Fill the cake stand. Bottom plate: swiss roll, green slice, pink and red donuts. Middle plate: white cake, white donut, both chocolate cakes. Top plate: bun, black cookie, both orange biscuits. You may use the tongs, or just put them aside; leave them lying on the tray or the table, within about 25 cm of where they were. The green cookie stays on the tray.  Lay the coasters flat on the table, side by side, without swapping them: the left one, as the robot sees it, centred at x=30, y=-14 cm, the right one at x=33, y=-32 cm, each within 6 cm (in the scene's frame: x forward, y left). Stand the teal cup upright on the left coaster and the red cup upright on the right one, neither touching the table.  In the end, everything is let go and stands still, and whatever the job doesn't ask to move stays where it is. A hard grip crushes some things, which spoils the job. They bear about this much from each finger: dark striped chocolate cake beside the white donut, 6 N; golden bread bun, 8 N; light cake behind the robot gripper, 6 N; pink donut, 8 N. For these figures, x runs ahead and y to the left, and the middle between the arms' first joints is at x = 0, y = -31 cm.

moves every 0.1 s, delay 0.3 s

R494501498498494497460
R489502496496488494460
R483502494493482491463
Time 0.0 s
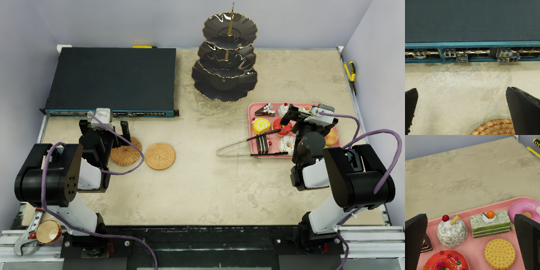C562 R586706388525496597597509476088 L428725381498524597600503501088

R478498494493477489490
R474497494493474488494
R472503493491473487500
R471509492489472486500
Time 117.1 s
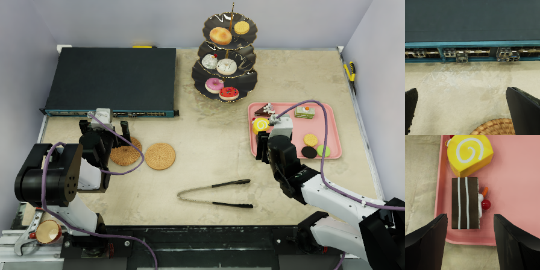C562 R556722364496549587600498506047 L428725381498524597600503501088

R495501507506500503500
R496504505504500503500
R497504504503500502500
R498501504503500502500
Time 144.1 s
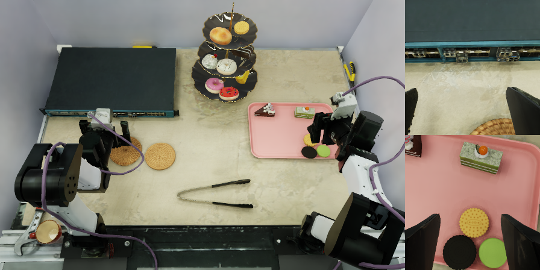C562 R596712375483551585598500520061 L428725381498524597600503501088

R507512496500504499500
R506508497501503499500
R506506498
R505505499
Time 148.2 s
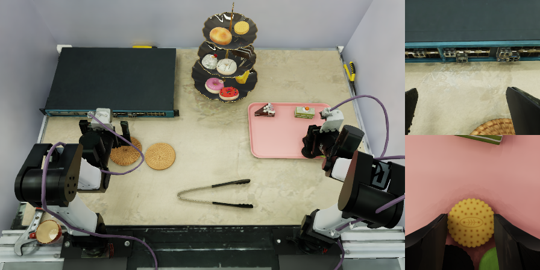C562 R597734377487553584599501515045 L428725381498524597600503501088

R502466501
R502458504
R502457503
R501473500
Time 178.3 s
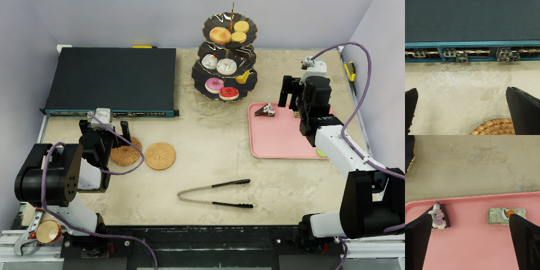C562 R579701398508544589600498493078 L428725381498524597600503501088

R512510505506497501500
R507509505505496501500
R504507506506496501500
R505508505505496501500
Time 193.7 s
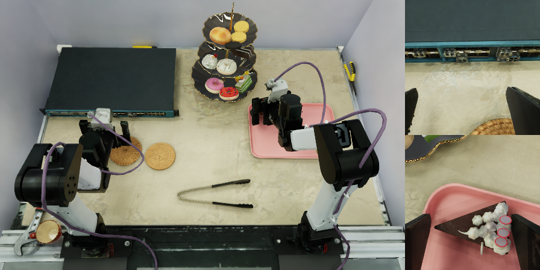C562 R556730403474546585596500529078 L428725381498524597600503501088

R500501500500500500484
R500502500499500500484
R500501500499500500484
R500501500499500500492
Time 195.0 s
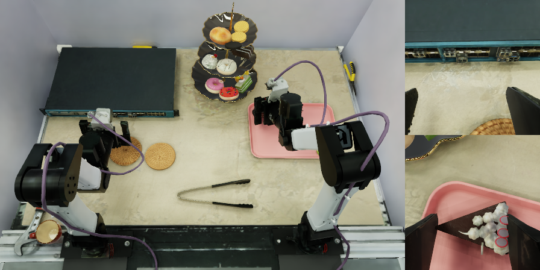C562 R556729402474548584596501529066 L428725381498524597600503501088

R500485500
R500489500
R500486502
R500484503
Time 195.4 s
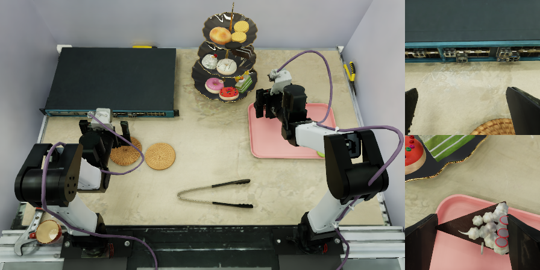C562 R556720403474547584596500529066 L428725381498524597600503501088

R499483504503500500490
R499483504504500501490
R499489503503500500490
R500497501
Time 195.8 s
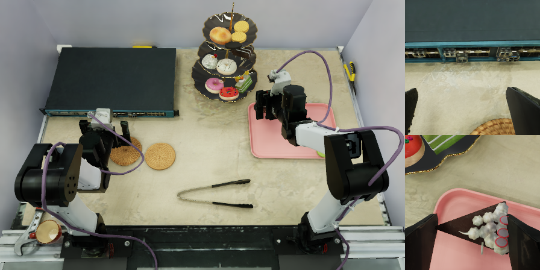C562 R556721403474549583596501529066 L428725381498524597600503501088

hold
R500502500
R500502500
R500502500
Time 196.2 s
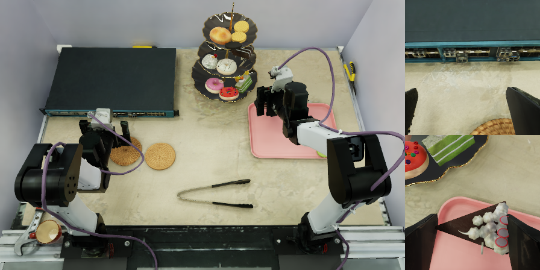C562 R556717404474546585596500529066 L428725381498524597600503501088

R500502500
hold
hold
R500502500
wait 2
R500490504501492502490
R500478507503484503490
R499468511504477504490
R499463510505472504490
R494464506504469504490
R490468502503466504490
R489473500502465504490
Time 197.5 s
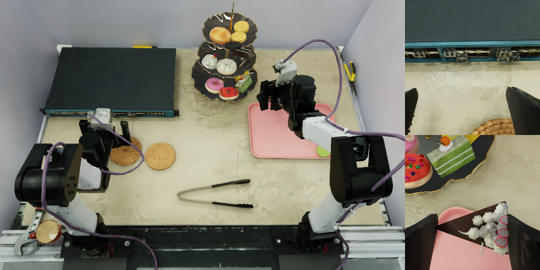C562 R558710408465542584592501538066 L428725381498524597600503501088

R490478498500465504490
R490481497499465504490
R489481496499465505490
R482484498499468505490
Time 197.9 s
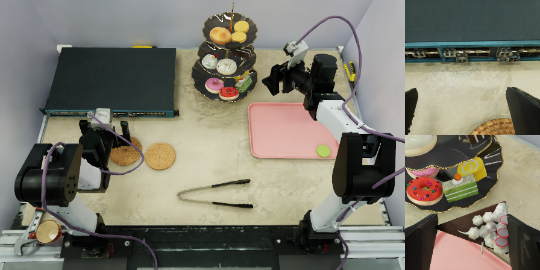C562 R558694413443533575580499561066 L428725381498524597600503501088

R475489499498470505490
R467500500496477505490
R463508501494483504490
R458516501493488503490
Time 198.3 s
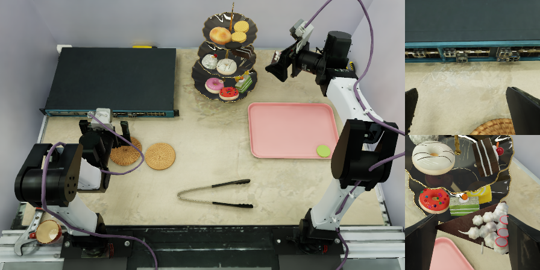C562 R556683419424528559560496580066 L428725381498524597600503501088

R460517503494492503490
R473514503495495503490
R480514505496498502490
R486511509
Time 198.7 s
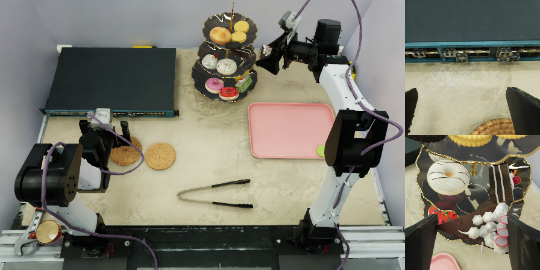C562 R546683422416527547548497588066 L428725381498524597600503501088

R486510511
R488512509
R492515507
R495515505
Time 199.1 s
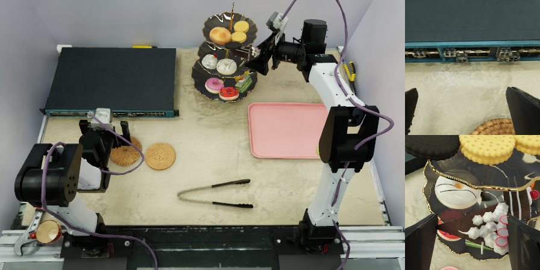C562 R539685423415528544546500589066 L428725381498524597600503501088

R497513504
R497515502
R496518501
R496522501497499501490
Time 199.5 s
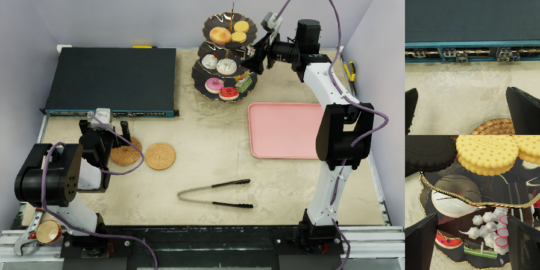C562 R536687425415527544546499589066 L428725381498524597600503501088

R497524500496499501490
R498523499495499501514
R499522497495499501512
R499520496495499501510
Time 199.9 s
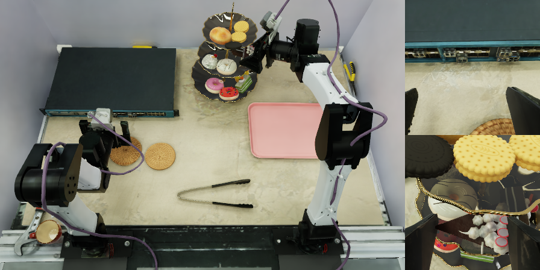C562 R536686426415526545546497589066 L428725381498524597600503501088

R499520496495499501500
R499520496495499501500
R499518496495499500500
R499512497496499500500
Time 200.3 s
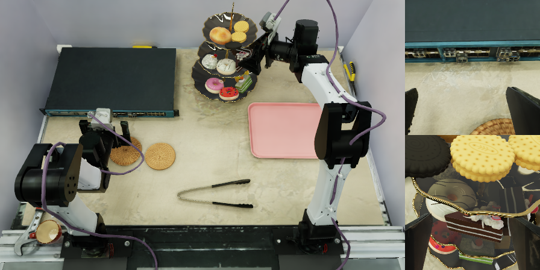C562 R535688426415526545546497589077 L428725381498524597600503501088

R499504498
R499500497
R499499497
R499499498
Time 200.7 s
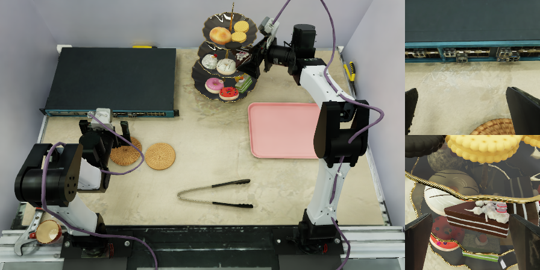C562 R535692426415528544546501589077 L428725381498524597600503501088

R499499497
R499499498
R499499498
R499498499
R499498499
R500498500
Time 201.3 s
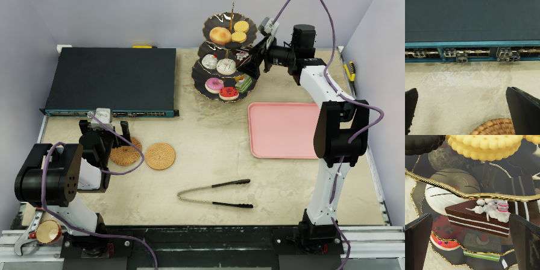C562 R535693426414528544546502589077 L428725381498524597600503501088

R500498500
R500498500
R503490499
R506482497
R515477493
R524474489
R534472484503500500500
R543468482505501500500
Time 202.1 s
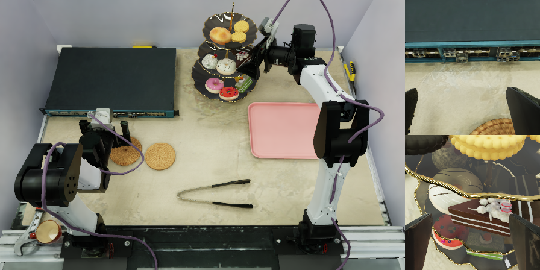C562 R535693425414529542545504589077 L428725381498524597600503501088

R545469477506503500500
R542474472505504499500
R536481467502509499510
R533484466501513498510
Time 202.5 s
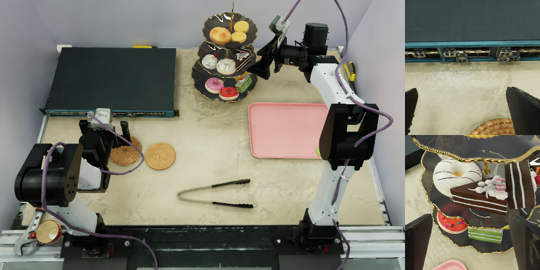C562 R544689422414529543546506589077 L428725381498524597600503501088

R530486465501519497508
R529485471502525496500
R529485475502529495500
R530486479502532495500
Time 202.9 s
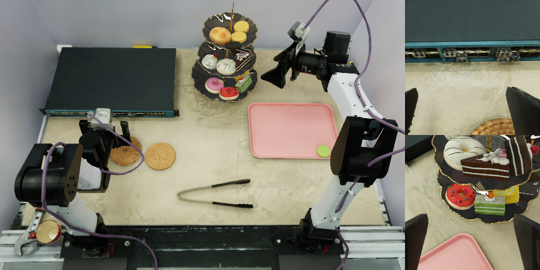C562 R554685411417530548552507585087 L428725381498524597600503501088

R531488482502533495500
R532490482501534495500
R533491482501535495500
R531492480500535495500
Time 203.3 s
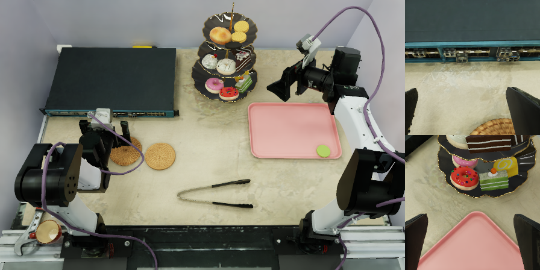C562 R559683398431535563569508572087 L428725381498524597600503501088

R531493477500535496500
R532496476498534496500
R528500484498528497500
R527502486497525497500
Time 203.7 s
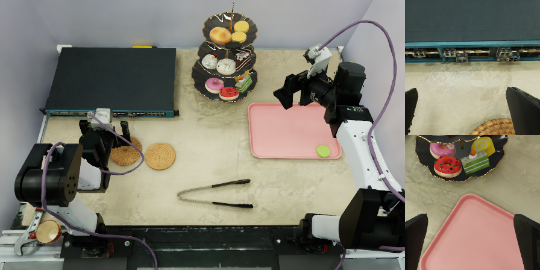C562 R565680390452538579586505551087 L428725381498524597600503501088

R525505488497523498500
R524506486497522498500
R522502486499520498500
R520500489500518498500
